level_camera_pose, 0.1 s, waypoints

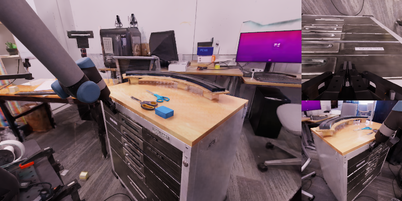R -212 361 717, 28 93 24, -65 0 76, 1. Camera 294, -1 39 92, 100 3 0
R447590429528593524435500576001

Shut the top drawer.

R447598424528593525435499576027
